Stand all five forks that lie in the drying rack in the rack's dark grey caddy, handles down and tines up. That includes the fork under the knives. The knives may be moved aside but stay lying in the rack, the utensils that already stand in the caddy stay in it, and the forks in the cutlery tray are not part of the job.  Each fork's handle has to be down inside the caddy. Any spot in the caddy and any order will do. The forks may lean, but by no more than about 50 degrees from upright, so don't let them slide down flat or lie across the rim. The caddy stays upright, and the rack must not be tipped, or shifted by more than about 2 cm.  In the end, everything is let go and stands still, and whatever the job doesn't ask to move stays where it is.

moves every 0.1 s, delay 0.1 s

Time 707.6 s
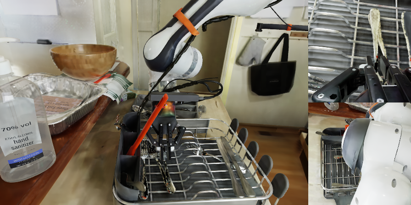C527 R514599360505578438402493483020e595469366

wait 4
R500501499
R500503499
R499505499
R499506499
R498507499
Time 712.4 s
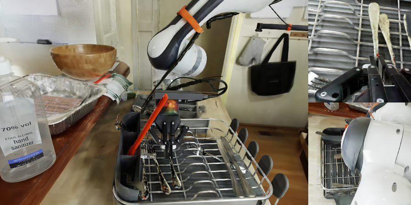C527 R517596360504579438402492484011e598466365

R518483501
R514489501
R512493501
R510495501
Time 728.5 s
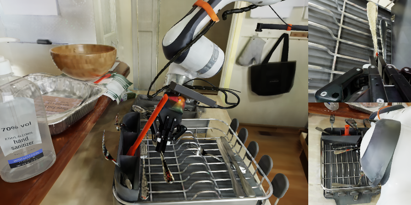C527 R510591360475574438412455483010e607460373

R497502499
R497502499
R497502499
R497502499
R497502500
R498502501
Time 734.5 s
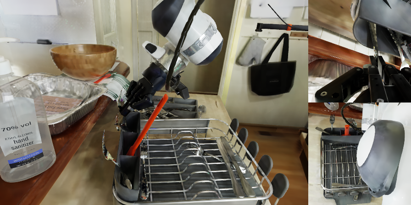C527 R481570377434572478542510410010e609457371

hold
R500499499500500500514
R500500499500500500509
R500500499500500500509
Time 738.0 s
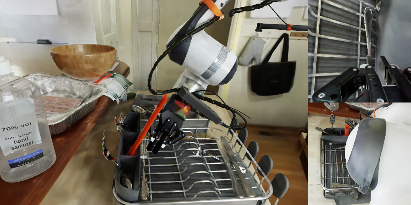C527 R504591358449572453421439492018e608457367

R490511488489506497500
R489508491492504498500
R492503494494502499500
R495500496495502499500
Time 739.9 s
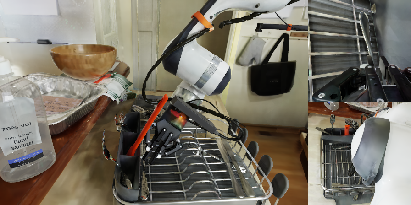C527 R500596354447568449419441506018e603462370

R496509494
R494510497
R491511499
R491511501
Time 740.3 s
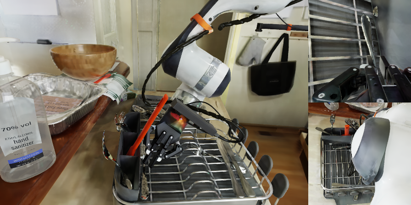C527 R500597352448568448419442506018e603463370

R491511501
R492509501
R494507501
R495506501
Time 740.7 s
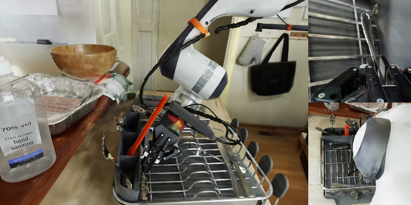C527 R499599352448567447419442507018e601464371

R495505501
R496505501503500501494
R496505501503500501494
R496506501503500501495
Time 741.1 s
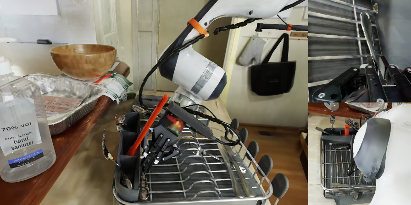C527 R499599352448567447419442507015e601465371

R496506502
R497505502
R497504503
R497502504
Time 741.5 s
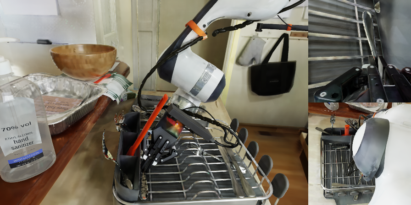C527 R498601352448568448419442505012e600466371

R497502504
R497502504
R497502504
R497502503
R497502503
R497502503
R498502504
R498502503501501500488
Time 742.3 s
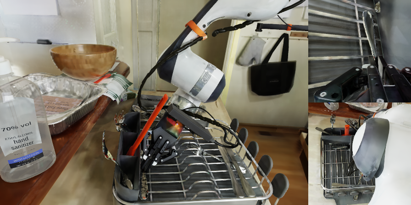C527 R498601352448568448419441505012e600466371

R498502503501501500488
R498502503501501500489
R498502503
R498502503
R498502503
R498502503
R498502503
R498502503
R499501503
R501499504
R503496504
R506493504
R511487504
R516482504
R522475505
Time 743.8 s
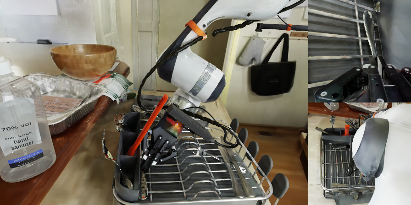C527 R498600352448568448419441505010e600465370

R526470504
R526470503
R526472501
R522478499
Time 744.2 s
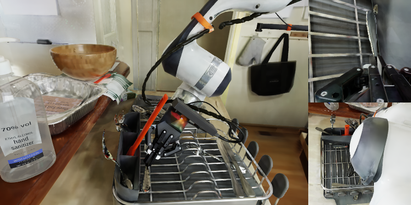C527 R501596354447568450420441504009e603461369

R518484498
R515487497497500499491
R513490497497500499491
R512490497497500499491
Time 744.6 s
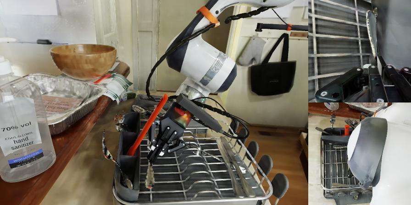C527 R503594354447569451420441503009e606459368

R512490497497500499491
R510490498497500499491
R508492499
R505495499
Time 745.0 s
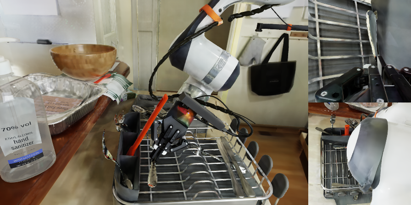C527 R505592354447568450419441505009e608457367

R503498499
hold
R499502499
R498502499
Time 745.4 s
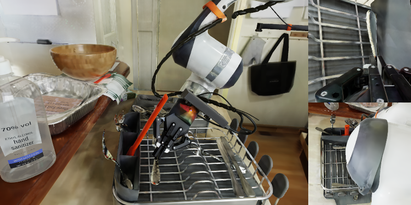C527 R507590353447568449419442505009e609456367

R498502499
R498502499
R498502500
R498502500
R498502500
R498502500
R498502501
R498502501
R497502501
R497502501
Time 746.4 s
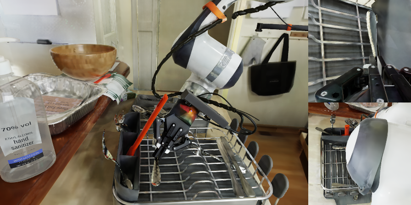C527 R507591353448568449419442505009e609456367

R497501501
R498501501
hold
hold
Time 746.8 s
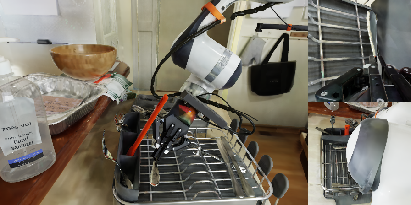C527 R506591353448568449419442505009e609457367

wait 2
R499495505504497503491
R498490508508494506491
R495479516516487512491
R494470522522482517491
R493459528527477520491
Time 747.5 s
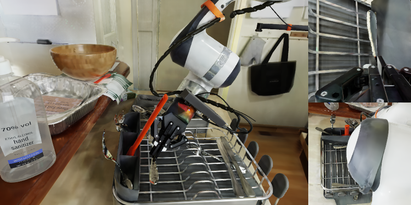C527 R504589355447568450423436494009e609456367

R492453531531474523491
R491450533532472523491
R490450532533471523491
R488451532533470522491
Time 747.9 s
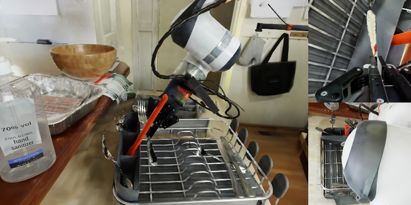C527 R500577364444570455445428457009e614452365

R487452531533469522491
R487454530533468521491
R487455529533468521491
R489458526533468520491
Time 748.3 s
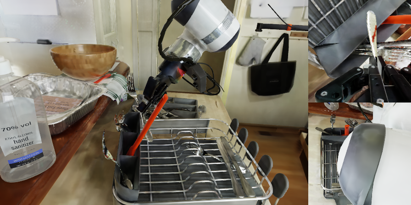C527 R494564373441571461478440423009e619449364

R492460524533467520491
R494464520533468518491
R495466518533469517491
R492471513528473515491
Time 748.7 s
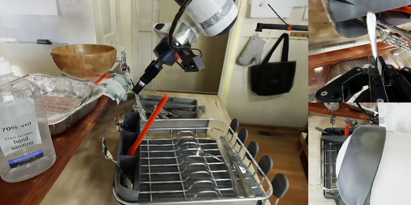C527 R490553381439572466515468406009e621448363

R489476509525477513491
R485486503517484509491
R482495498512490506491
R482505495507494504491
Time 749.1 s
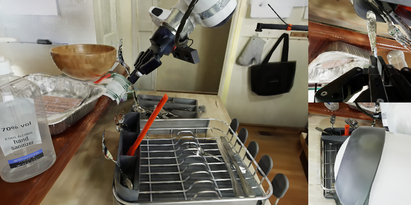C527 R487546383437571469537492407009e622447363

R483514494505496502491
R488522497504498502491
R491526500503498501491
R494529501502499502491
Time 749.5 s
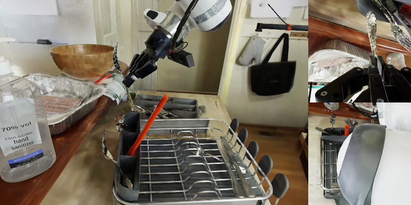C527 R484550382438572469540495409009e619449364

R495529502
R496530501502500503491
R496530502
R496528502
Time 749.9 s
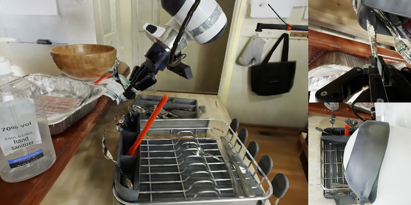C527 R484559382438572469541496409009e615452366

R496526502
R496522502
R496518502
R496513502
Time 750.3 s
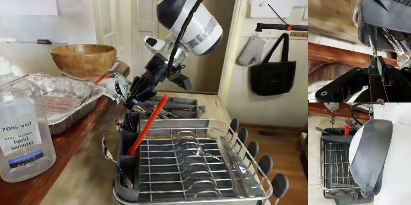C527 R484568381438572469541496409009e611455368

R496509503
R496504503
R496501502
R497499502
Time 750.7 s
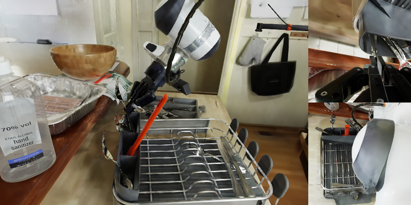C527 R484571382438572469541496409009e610457369

R497499501
R498499501
R498499502
R498500502
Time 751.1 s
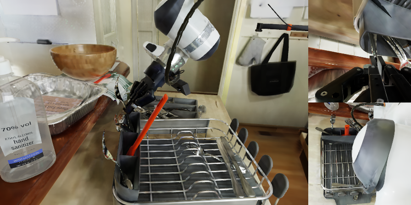C527 R483571382437572469541497409009e609457369

hold
hold
hold
hold
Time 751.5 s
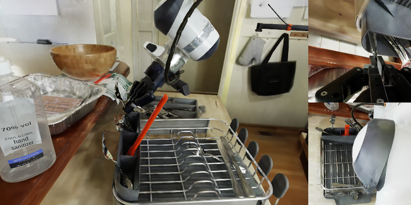C527 R483571382437571470541498409009e609457370

hold
hold
R500499499500500500514
R500499499500500499513
R501500500500500499513
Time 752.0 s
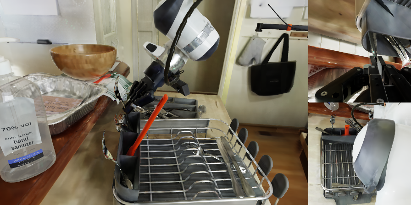C527 R483571382436571470541498409014e609457370

R501500500
hold
hold
hold
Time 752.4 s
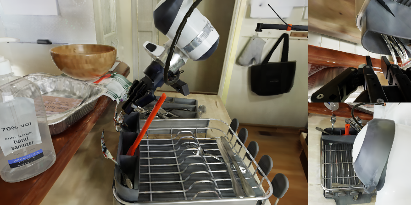C527 R483571382436571470541498409023e609457370

hold
hold
hold
hold
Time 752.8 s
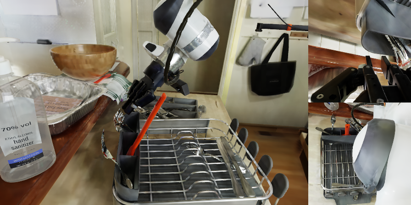C527 R483571382437571470541498409023e609457370

R504497501500500500516
R507494502500500500516
R512491503499500499513
R518488502498500498500
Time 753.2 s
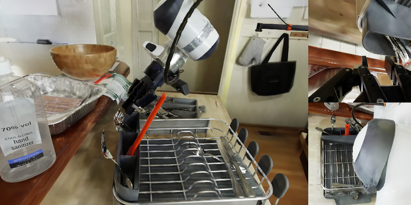C527 R483571383437572471540498409037e609457370

R529493497495501492500
R539500491492502486500
R553511482491505476484
R564520476492507468484
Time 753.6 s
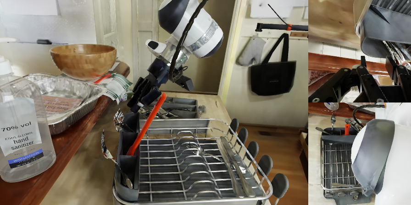C527 R489571384443576470537491408037e612455368

R574523471494510462487
R580523469495511458500
R584521470498513457500
R585519473500514457500
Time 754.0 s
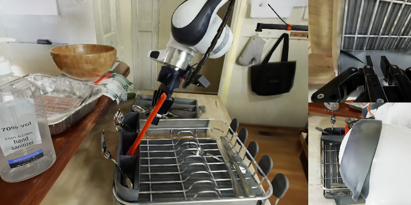C527 R504579379468590469525476406021e614452364

R583517477506515460500
R580516479511516463500
R576514482519516468500
R574513482524515471500
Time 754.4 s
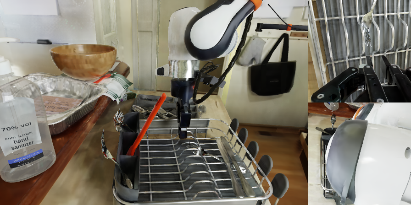C527 R530587372508597479498479402021e615450359

R565512484524513476500
R557512487522511480500
R542513493516508486500
R530514499510506490500
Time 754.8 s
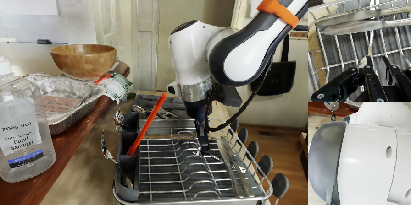C527 R546593367530595501483506402021e615450353

R518513502505504494500
R512513504502503495500
R508509502500502497500
R505505501
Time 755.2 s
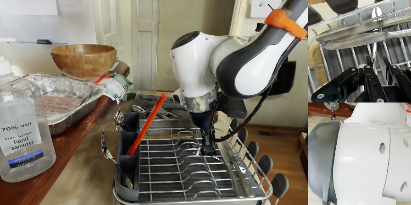C527 R551597368535594506480514403021e613451352

R503502499
R502501499
R502501499
R502501499
R502501499
R502501499
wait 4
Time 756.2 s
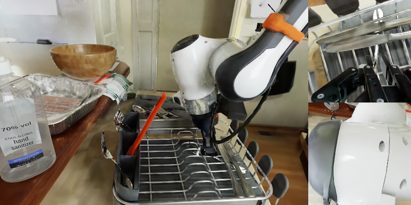C527 R552598368536593506479514403021e612451352

hold
R500501499499503499500
R500504500500505499500
R500506501500506499500
R499508502500505499500
R498507502500504500500
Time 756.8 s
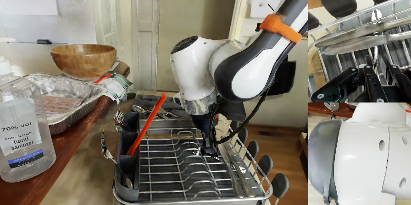C527 R553599368537593504476514404021e612452352

R497507502
R497507501
R496506501
R496504501
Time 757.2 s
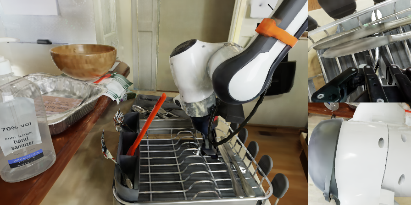C527 R554600368538593503474514404021e610452353

R495503501
R494502501
R494502501
R495502501
R496502501
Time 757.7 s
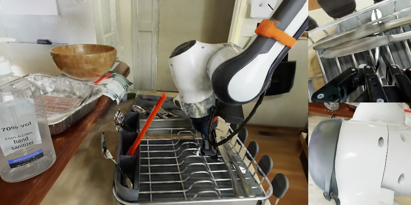C527 R553601368538593503474514404021e610453353

R497502500
R498502500500500500478
R499501499500500500478
R499500499500500500481
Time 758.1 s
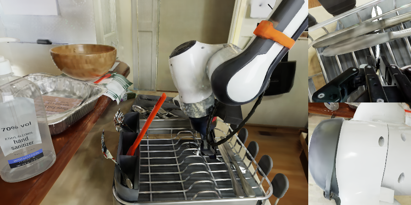C527 R552601369537593503473514405014e610453353

R500500499500500500491
R500500499500500500491
R500500499500500500491
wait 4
R499499500
R498498500500498500491
R495497501500497501491
R494497501501495502491
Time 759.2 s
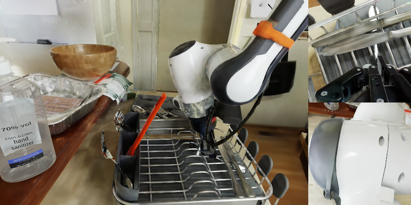C527 R552601368537593503473514405009e610453353

R492496502501494503491
R492495502501493504491
R492493502501494505491
R492492502502495506491
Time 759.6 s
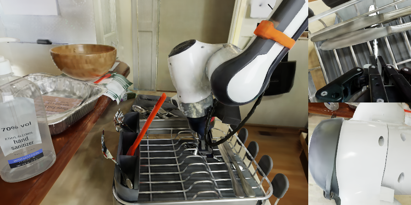C527 R550601368534594505475514404009e610453353

R494489503502496507491
R496488503502498509491
R498486503503501509491
R500485503503503510491
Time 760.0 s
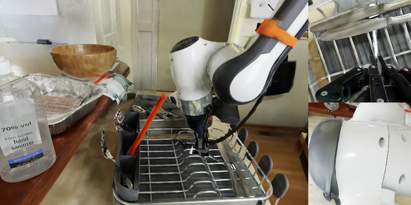C527 R546600369528596506475513404009e611452353

R501486503503502508491
R500486505503503508491
R500500500500500500491
R500500500500500500491
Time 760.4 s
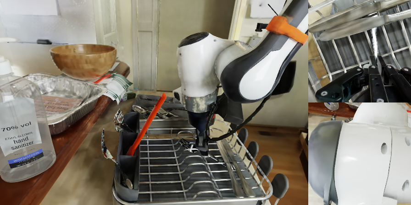C527 R545599368523597506471513405009e613451352

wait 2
R501497501
R501494502501499501491
R502491503502498501491
R502491503502498501491
R500489505503500503491
R498487506503502505491
R497485507504503507491
R495483508504503508491
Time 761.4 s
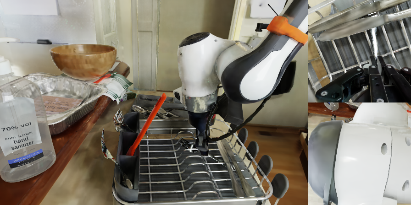C527 R545599368522597506470513406009e614450352

R492481509504503509491
R500500500500500500491
R500500500500500500491
hold
